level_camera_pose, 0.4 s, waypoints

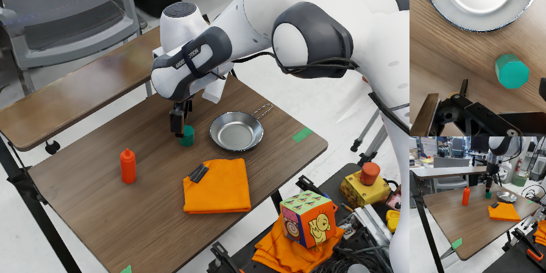R -53 981 932, 0 100 1, -21 1 -98, 88. Camera 1030, 0 74 67, 100 0 0
R487745483500600501479501402088

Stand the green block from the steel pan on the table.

R490728479500600500479500402088
